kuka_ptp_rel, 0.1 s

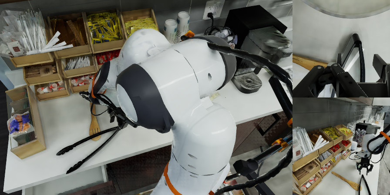R joints 23 6 -8 -147 35 146 -128, 399 148 61, -12 29 -95, -93 -37 0, 56. Camera -100 158 904, 58 -19 -79, -30 -95 1

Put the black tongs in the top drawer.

PTP_REL {A1 0.18, A2 1.09, A3 0.33, A4 0.15, A5 1.27, A6 0.99, A7 -0.54}
